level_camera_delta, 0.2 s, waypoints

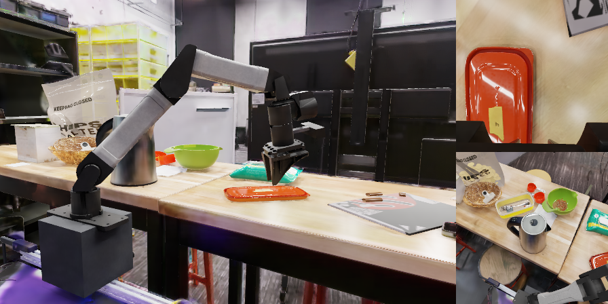R 122 186 819, 19 97 15, 21 11 -97, 36. Camera 252, 0 14 99, 100 -2 0

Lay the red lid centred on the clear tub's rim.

R500530501501502505501
